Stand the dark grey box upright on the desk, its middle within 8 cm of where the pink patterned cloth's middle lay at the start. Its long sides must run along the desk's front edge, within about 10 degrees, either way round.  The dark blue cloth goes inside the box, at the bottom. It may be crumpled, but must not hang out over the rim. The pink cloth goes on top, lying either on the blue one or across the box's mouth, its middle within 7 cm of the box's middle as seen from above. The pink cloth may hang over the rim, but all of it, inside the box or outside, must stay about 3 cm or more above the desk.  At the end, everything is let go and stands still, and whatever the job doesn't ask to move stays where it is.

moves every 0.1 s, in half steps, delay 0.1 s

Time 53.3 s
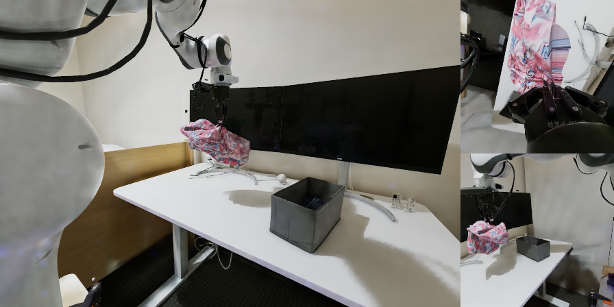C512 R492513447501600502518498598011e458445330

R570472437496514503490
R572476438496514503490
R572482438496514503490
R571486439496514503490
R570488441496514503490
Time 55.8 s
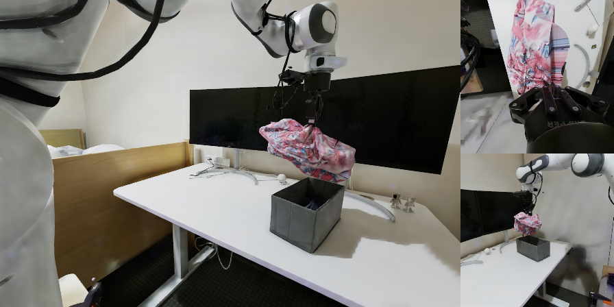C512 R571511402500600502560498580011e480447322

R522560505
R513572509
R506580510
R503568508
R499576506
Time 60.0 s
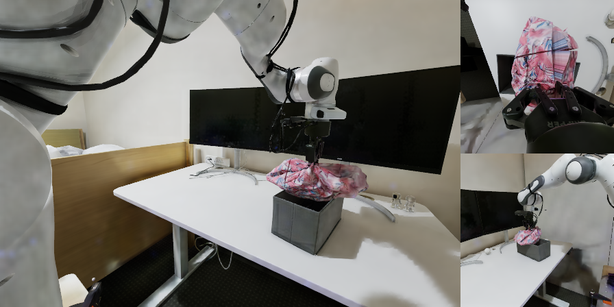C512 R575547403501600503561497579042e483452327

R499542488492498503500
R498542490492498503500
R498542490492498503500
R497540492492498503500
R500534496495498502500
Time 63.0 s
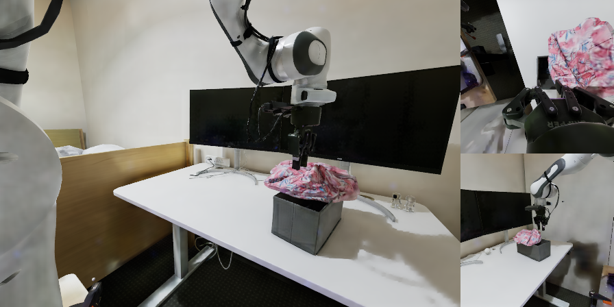C512 R552538377497600500570502571042e467434304

R477550484501504494500
R482548487500504496500
R488528492
R494522499
R497518505
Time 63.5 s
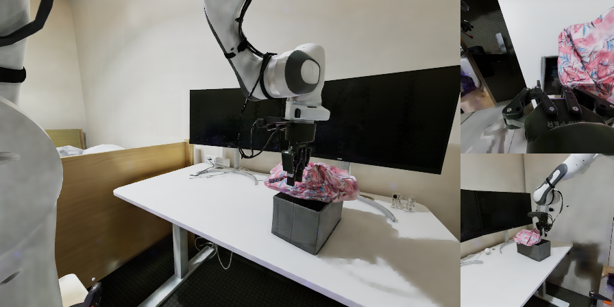C512 R548548374498600500570502571042e466433303

R501518507
R500518509
R502516510
R501512512
R500512513
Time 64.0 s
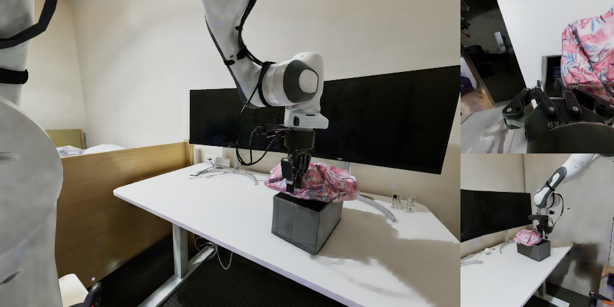C512 R548553373498600499570502571042e467434305

R500510513
R498506513
R497500514
R497496514
R497492514
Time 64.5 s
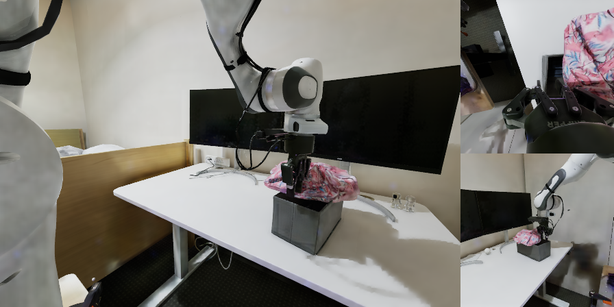C512 R549556373499600499571502571042e468434306

R497492514
R497492514
R497492514
R497492510
R499494506
R501494503
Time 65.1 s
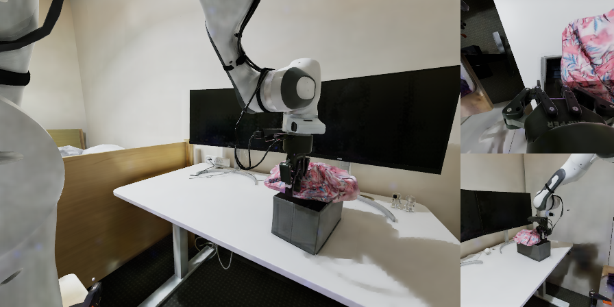C512 R548555374499600500571501570042e468434306

R502494501
R502494501
R501496498
hold
hold
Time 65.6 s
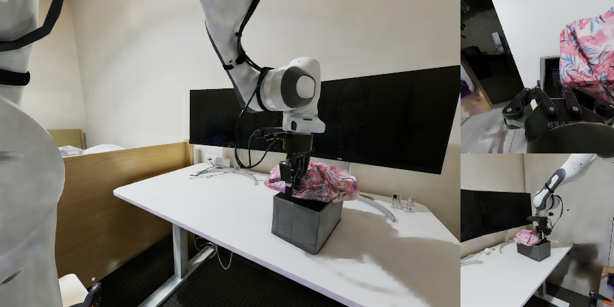C512 R548555375500600500571500570042e467434306

hold
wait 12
R501516489500496500500
R504534479500494500500
R504552479500494500500
R507564486
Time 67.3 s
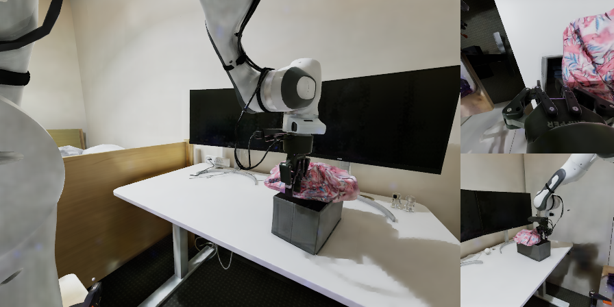C512 R548556373499600499571502570042e468434306

R511554496502496496500
R513556502503496495500
R512552506503496495500
R512550508503496495500
R512540508
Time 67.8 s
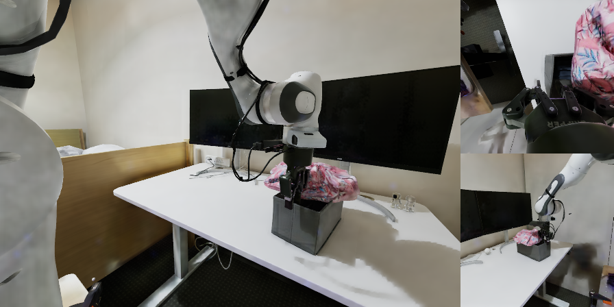C512 R547564370498600498571502571042e469436308

R511536510
R508532511
R508532511
R508534511
R508534511
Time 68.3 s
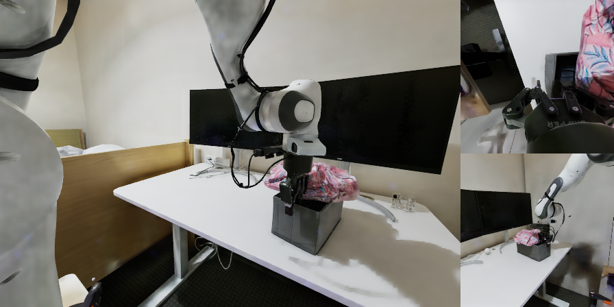C512 R548569370499600498571502571042e471437311

R507534513
R505528512504496497460
R505522512504496497460
R507516513504496497462
R508514511504496497471
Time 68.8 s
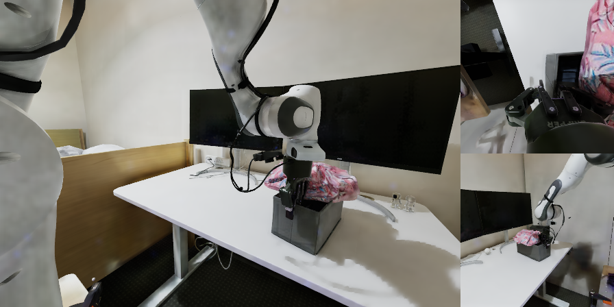C512 R548571370498600498571503571025e472438312

R508514511504496497480
R505514507503498499489
R503512504501500498494
R502512501501500498494
R502512501500500500494
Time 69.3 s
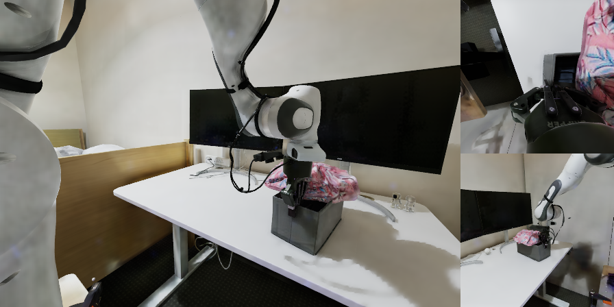C512 R549571372500600500570500572006e472438312

R500512500
R501512498
R501512498
R500512500
R500512500
R500512500
R500512500
R500512500
R500512500
R501512498
R501512498
R500512500
R497490501
R494468504
R479452514498494499495
R466436523498486499495
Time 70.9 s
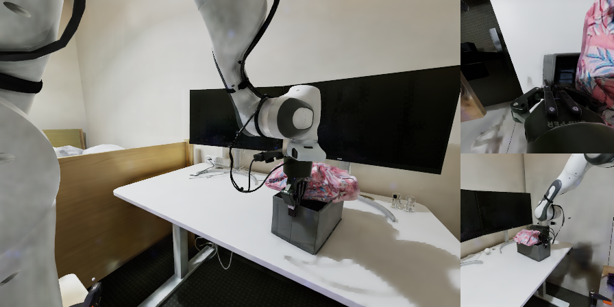C512 R549571372500600501569500572006e472438312

R445436537498470499495
R429440547498456499495
R419448553498448499495
R417454554499444497495
R443456534499460497495
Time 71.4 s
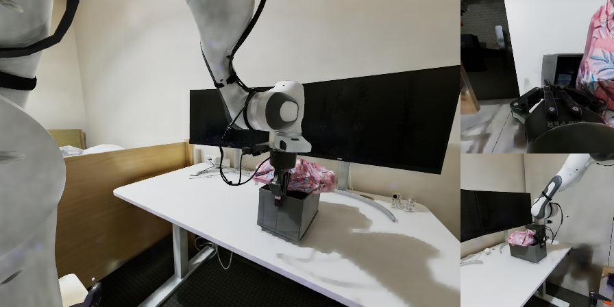C512 R538567381498600500553500585006e468436311

R445456533499460497495
R445456533498456495495
R459456524498466495495
R449456535500462496495
R443456541500458496495
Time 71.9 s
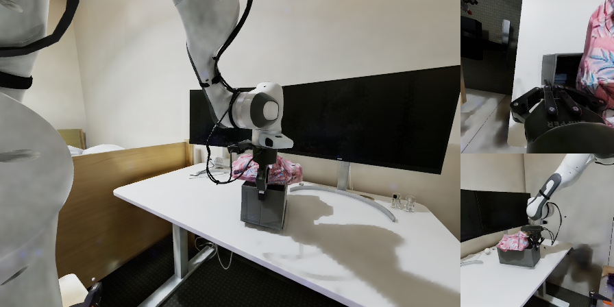C512 R527567389498600500530501595006e466436312

R457456532500466496495
R453456539500462496495
R452456547500458496495
R464456540500464496495
R460456552500462496495
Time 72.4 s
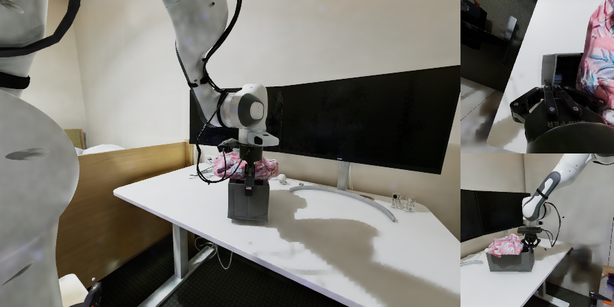C512 R516567397498600500507500600006e464436313

R457458559498458495495
R470460550498466495495
R466464559498462495495
R465468565498456495495
R477470554498464495495
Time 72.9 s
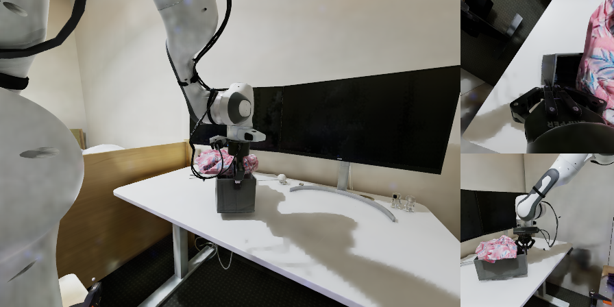C512 R507565405497600500484499599006e462437315

R473472563498462495495
R471472571498458495495
R478472561498466495495
R474472570498462495495
R471472575498458495495
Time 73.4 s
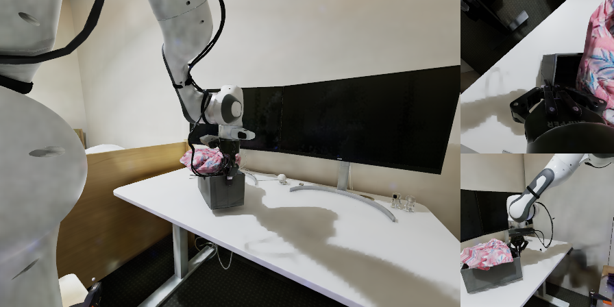C512 R499565415497600501461498592006e461439320

R479472563498466495495
R475472572498462495495
R472472578499460493495
R477472567499464493495
R474472574499462493495
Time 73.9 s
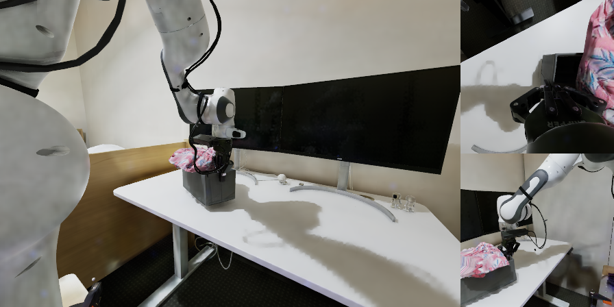C512 R491565427497600501440498580006e462443326

R469474579498458495495
R478472570498466495495
R476476575498462495495
R475480577497458492495
R481478564497466492495
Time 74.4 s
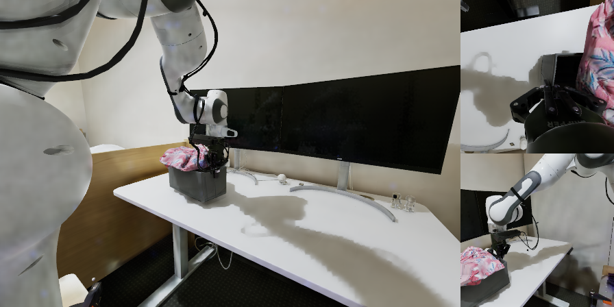C512 R484566438497600501423497564006e462448332

R484488559497472492495
R490496551498478495495
R498494539498486495495
R503498530498492495495
R505498525497496492495
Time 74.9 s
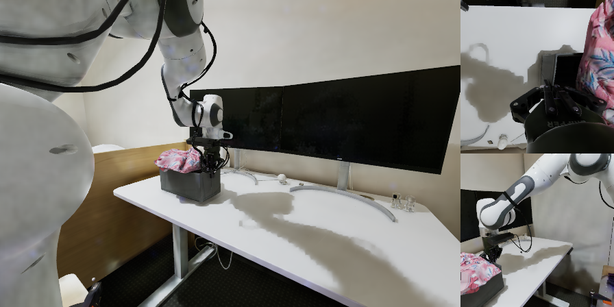C512 R479569446497600500414497551006e462453338

R506496523499496493495
R504492518497498492495
R506496514497498492495
R505498512497498492495
R505502512497498492495
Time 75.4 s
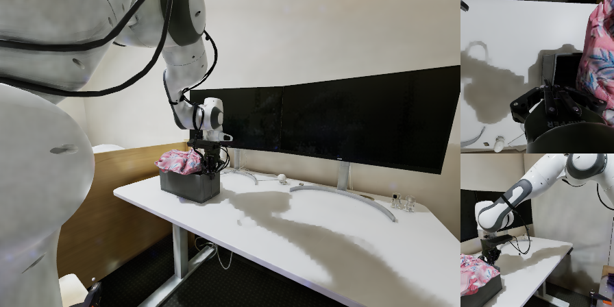C512 R479572448496600500414496551006e463456341

R505508512497498492495
R505514512497498492495
R504514509497498492495
R504514509497498492495
R504514509497498492495
R504514509497498492495
R504514509497498492495
R504514509497498492495
R504514509497498492495
R504514509497498492495
R505514507497498492495
R505514507497498492527
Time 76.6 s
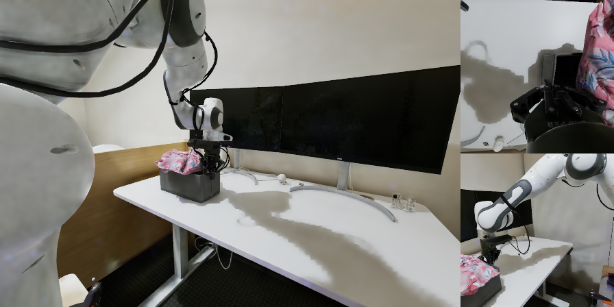C512 R479572449496600501414496551006e463456341

R505514507497498492527
R505512507497498492524
R506504510499500493515
R507492508501502494506
R508484506501502494500
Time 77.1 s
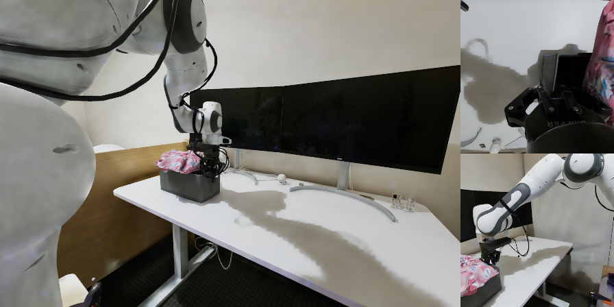C512 R479575449498600499413499549032e463458343

R508484502
R504490496
R502494492
R498496490
R498496490
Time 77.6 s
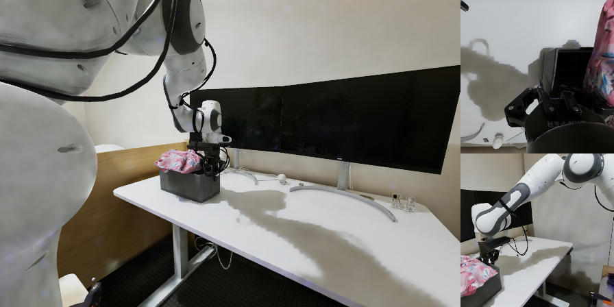C512 R480574451500600500413500550032e462458343

R498496490
R499466488
R499436488
R501406485
R504386484
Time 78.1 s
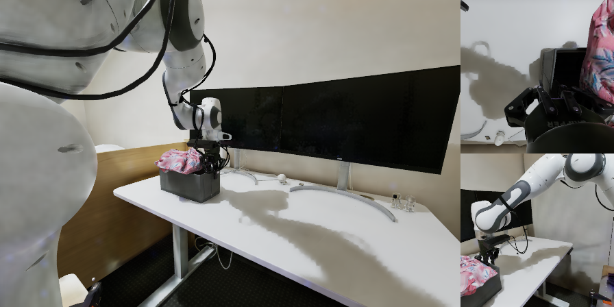C512 R480569451501600500413501550032e461456341

R512378468
R519376454
R531382430
R540388408499498506500
R540404404499498506500
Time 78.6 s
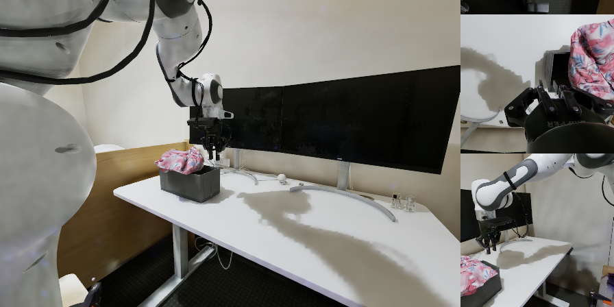C512 R484546445503600500414503551032e460447332

R533416404500496509500
R515450431500496509500
R499478457500494509500
R488502478500494509500
R487512491500494509500
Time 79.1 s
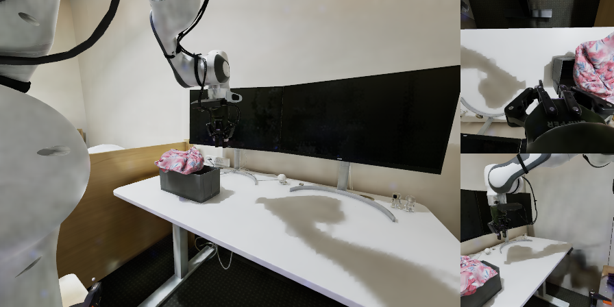C512 R491532433503600500415503552032e458438320

R488514496500494509500
R489510499501494507500
R493506501502496505500
R496502503
R500500504
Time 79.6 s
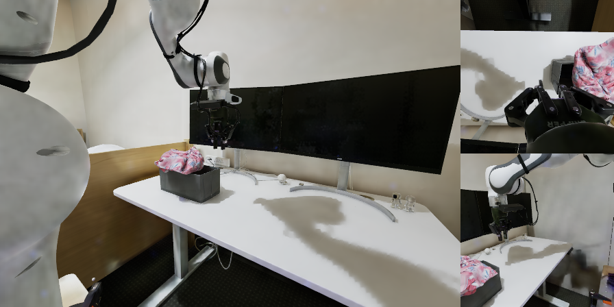C512 R489533432501600499414501550032e458438319

R499500506
R499500506
R499500506
R500500504
hold
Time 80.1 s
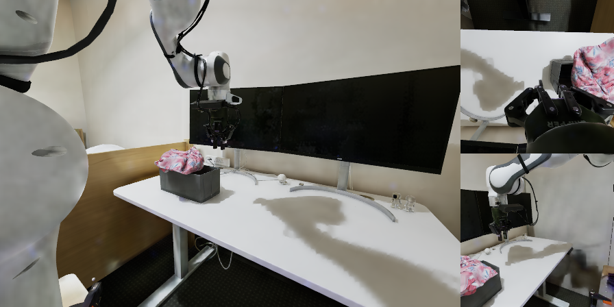C512 R489533432500600499413500550032e459438319

hold
hold
hold
hold
hold
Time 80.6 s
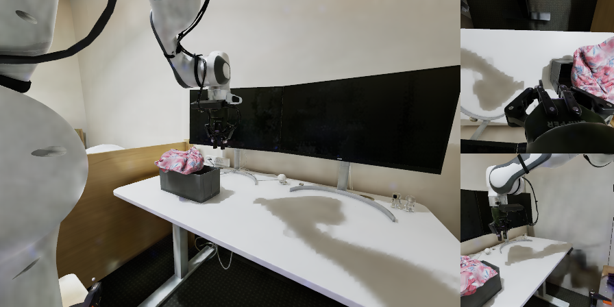C512 R489533432500600500413500550032e459438319

hold
hold
hold
hold
hold
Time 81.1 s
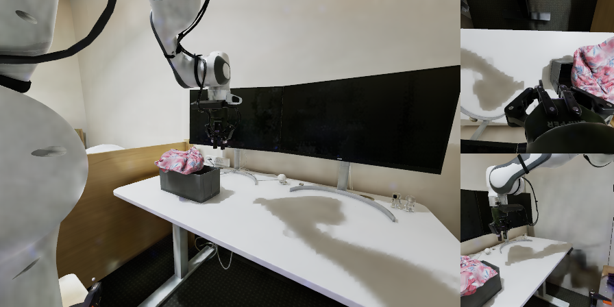C512 R489533432500600500413500550032e459438319

hold
hold
hold
hold
hold
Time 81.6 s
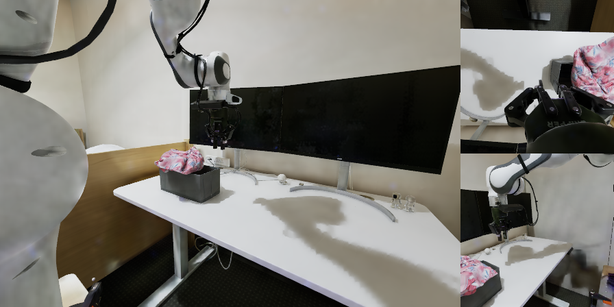C512 R489533432500600500413500550032e459438319

done
